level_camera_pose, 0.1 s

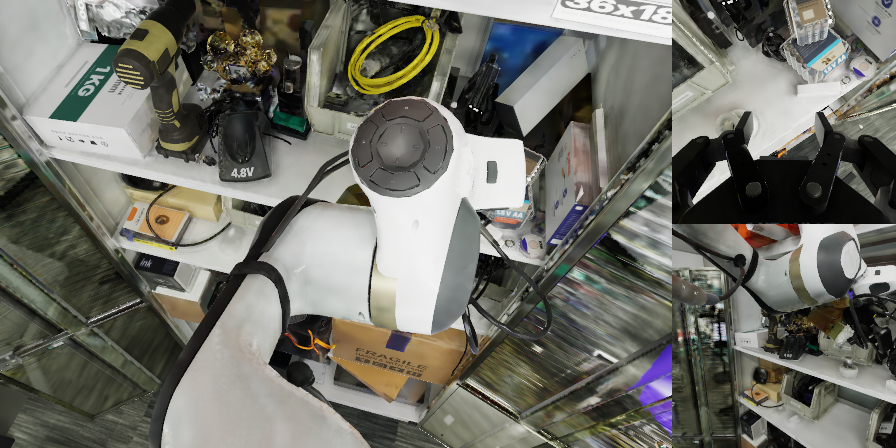R 154 515 376, 32 82 48, 66 18 -73, 67. Camera 946, 1 84 54, 100 -1 0
R538629344532582548566518427067

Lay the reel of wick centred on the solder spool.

R547629339538583541545522413063
